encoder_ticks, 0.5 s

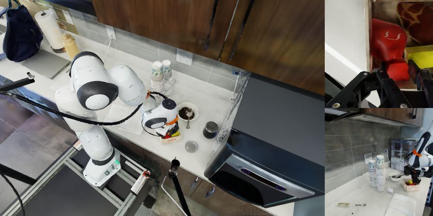R joints -21 3 -13 -160 3 162 96, 312 -215 47, 0 0 -100, 73 -68 0, 40. Camera -139 -475 1106, 47 31 -82, 56 -83 0
1806,2077,1906,231,2085,3891,3139,40

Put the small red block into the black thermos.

1786,1913,1910,252,1998,3708,3195,0
